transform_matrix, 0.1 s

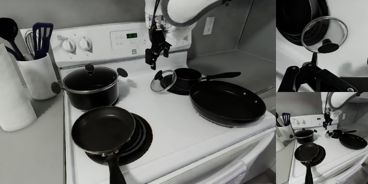R 680 218 159, 20 -26 -95, -31 90 -31, 89. Camera 195 597 404, 73 -41 -54, -49 -87 -1
matrix: -0.929 -0.308 0.203 0.680 -0.354 0.900 -0.255 0.218 -0.104 -0.309 -0.945 0.159; gripper: 0.089

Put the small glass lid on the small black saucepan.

matrix: -0.925 -0.328 0.190 0.685 -0.372 0.883 -0.287 0.213 -0.073 -0.336 -0.939 0.158
